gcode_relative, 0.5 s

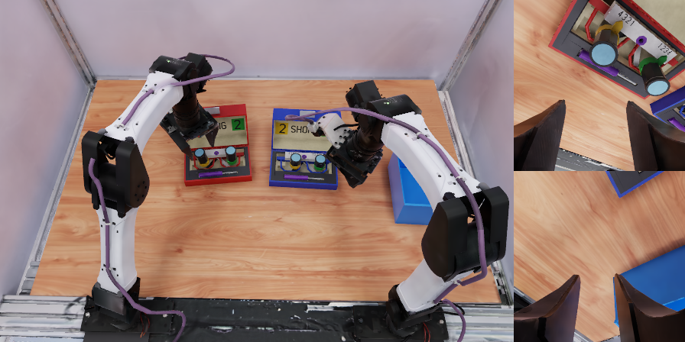R 295 -211 155, 15 20 -97, 82 -57 1, 35. L 388 166 130, 8 7 -99, 66 -75 0, 57. Camera -184 -10 942, 53 3 -85, 3 -100 -2

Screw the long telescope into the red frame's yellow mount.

T1 G91 G1 X0.0 Y0.0 Z0.0 A0.0 B0.0 C0.0 S34.6
T2 G91 G1 X5.4 Y-6.8 Z-36.5 A3.3 B-5.8 C10.5 S57.8
